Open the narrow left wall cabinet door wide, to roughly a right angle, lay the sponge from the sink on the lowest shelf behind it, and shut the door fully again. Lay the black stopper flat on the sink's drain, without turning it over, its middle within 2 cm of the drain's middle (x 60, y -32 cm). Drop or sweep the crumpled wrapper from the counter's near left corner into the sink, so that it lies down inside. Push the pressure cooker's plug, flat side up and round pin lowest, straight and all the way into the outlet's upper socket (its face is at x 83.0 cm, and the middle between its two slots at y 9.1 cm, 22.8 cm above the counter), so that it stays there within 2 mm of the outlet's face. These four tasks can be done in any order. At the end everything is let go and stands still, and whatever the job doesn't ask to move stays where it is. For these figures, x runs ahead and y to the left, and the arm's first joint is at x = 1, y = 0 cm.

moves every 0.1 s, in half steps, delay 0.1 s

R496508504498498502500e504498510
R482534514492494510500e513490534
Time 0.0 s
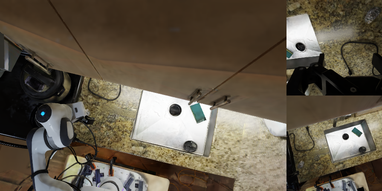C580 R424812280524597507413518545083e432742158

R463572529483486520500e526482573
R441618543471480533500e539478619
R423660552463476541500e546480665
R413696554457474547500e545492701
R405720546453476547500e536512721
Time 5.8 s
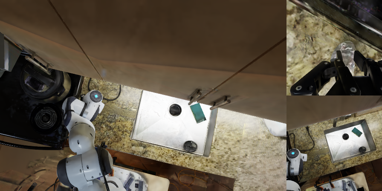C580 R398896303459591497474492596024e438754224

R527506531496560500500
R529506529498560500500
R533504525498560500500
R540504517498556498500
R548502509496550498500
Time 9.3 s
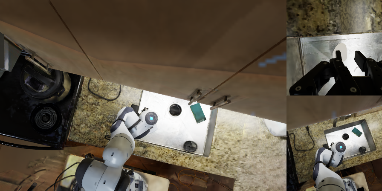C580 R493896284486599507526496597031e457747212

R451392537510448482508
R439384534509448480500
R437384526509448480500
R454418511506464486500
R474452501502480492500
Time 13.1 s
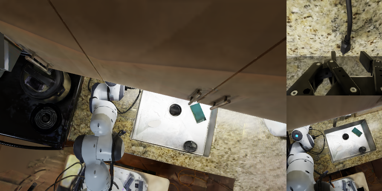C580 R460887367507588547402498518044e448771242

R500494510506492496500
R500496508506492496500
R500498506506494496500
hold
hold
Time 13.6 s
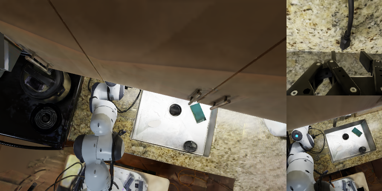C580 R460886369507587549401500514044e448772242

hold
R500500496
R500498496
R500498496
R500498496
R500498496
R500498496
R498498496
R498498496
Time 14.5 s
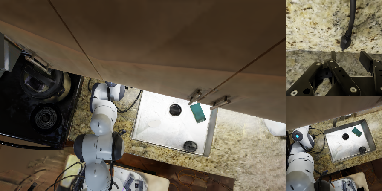C580 R460887369507586550401500513044e448772242

R498496496
R498496498
R500496498
R500496498
hold
hold
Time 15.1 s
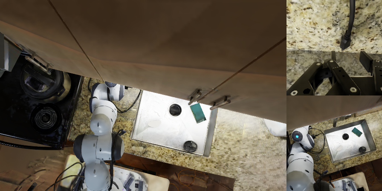C580 R460886369507586550401500513044e448772242

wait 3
R500512504
R500522508
R502536514
R503548522
R503546526
R503544528
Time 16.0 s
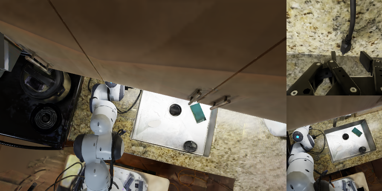C580 R460889368507587549401501513044e448773243

R503540528
R503536528
R503528526
R503526526
R503526524
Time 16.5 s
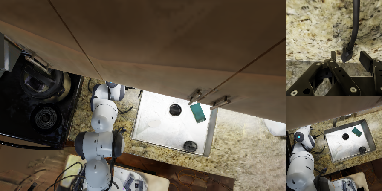C580 R460894368507587548401501513044e448776245

R503528524
R503530524
R503524524
R503520524
R503514524
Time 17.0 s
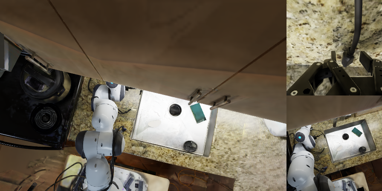C580 R460897369507587548401501513044e448778246

R503510522
R503510522
R503510522
R502510518
R502510514
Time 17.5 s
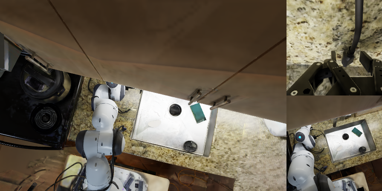C580 R460898370507587549401501513044e448779247

R502506508
R502502504
hold
R502496498
R502496496
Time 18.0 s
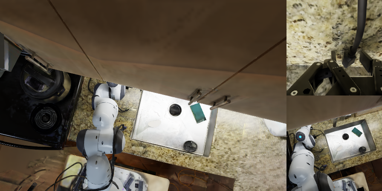C580 R460899372507586550401500514044e448781248

R500498496
R498498496
R498498496
R498498496
R498498496
R498498496
R498498496498498500460
R498498496498498500460
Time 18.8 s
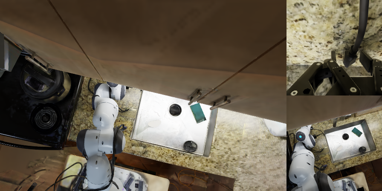C580 R461899372507586550401500514043e448781248

R498498496498500500460
R500498496498500500468
R500498496498500500477
R500498494498500500477
R500498494498500500477
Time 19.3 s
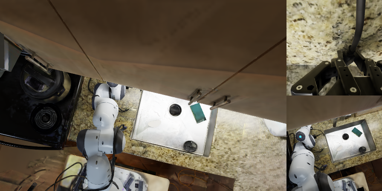C580 R460899372507586550401500514022e448781248

R500500494
R500500494
R500500496
hold
R500484496
R500466496
R500440494502500504490
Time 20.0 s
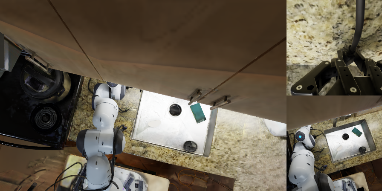C580 R460898371507587549401500514022e449780247

R500418492502500508490
R502408492504500514490
R506406492506500520490
R510412494509502524490
R512420494509502528490
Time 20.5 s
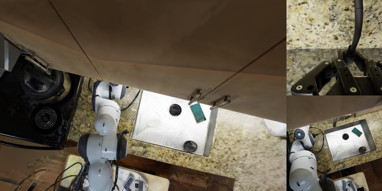C580 R460883372500585552401492514022e454772242

R512426496509502528490
R512430498509502528490
R512430500509504528490
R512430502511504528490
R512428504511504530490
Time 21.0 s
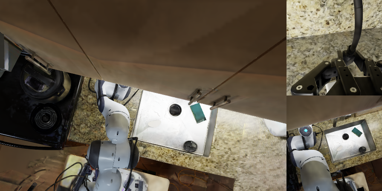C580 R461868371486581557405473514022e466766234

R516428504511504530490
R520428504509506530490
R522428505509506530490
R522428505509508530490
R524426507511508530490
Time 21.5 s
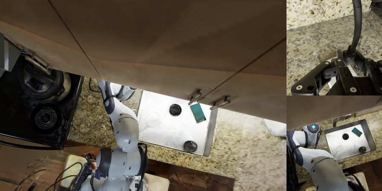C580 R461854371472573562412455513022e475763227

R524450507509506522490
R524474507504506512490
R522494507502506508490
R518502510502506506490
R518502510502506504490
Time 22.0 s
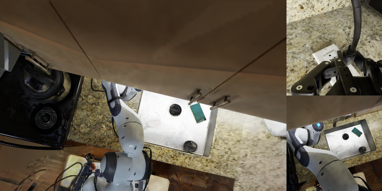C580 R462846371466569564416447512022e479762223

R524502511502506504490
R524502511502506502490
R518500512
R510498514
R504496514
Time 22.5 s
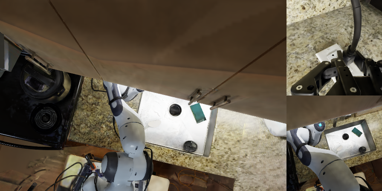C580 R464847371466568565417446514022e480762223

R502496510
R500498508
R496500506
R496500504
hold
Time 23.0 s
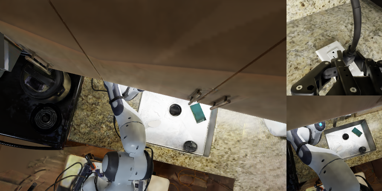C580 R464846372466567566418445514022e480763224

hold
R504502498
R504502498
hold
hold
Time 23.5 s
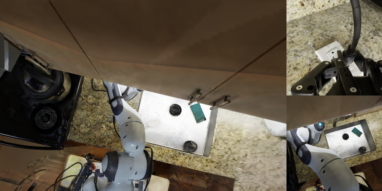C580 R464846373466567566417445514022e480763224

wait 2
R500500500
R500500502
R498502506
R498502508
R498502512
R498502514
R500504516
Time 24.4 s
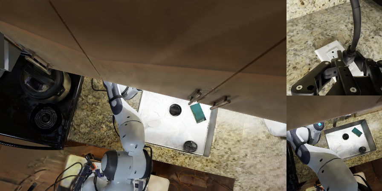C580 R464846374467568566417446513022e479764225

R500504518
R500504518
R502504518
R502504518
R502502518
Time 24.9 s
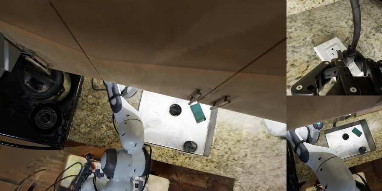C580 R465846376468567567417446513022e479765227

R500504512
R500502510
R500500506
R500500504
hold
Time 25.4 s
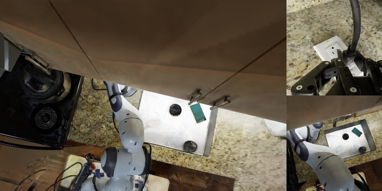C580 R465846378468567567417446513022e479766228

hold
hold
hold
hold
hold
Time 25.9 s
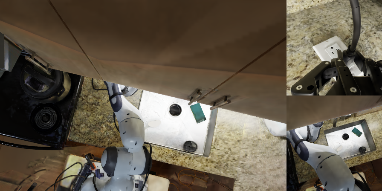C580 R465846378467568566417446514022e479766228

hold
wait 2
R502500502
R502500506
R504500512
R504502518502502500490
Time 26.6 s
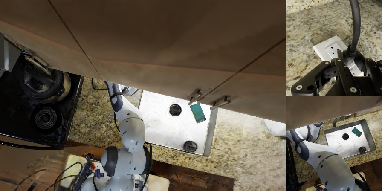C580 R465846379466568565417445514022e479767228

R505502524
R505500528504502500490
R507500528
R507500534506504500490
R509500540508504498490
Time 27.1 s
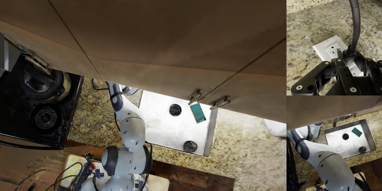C580 R465846379466568565417445514022e479767229

R509500542508504498490
R509500540508504500490
R509500538508504500490
R507500530508506500490
R507500530508506500490
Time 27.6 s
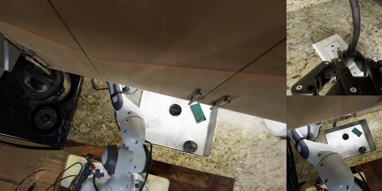C580 R465846381466568565417446513022e479768230

R507500530508506500490
R507500530508504500490
R507500530508504500490
R507500530508504500490
R507500530508504500490
R507500530508504500490
R507500530508504500490
R507500530508504500490
R507500530508504500490
R504500516508504500490
R500500502508504500490
R500500502508506500490
R500500502508506500490
R500500502506504500519
R500500502506504500519
R500500502506504500519
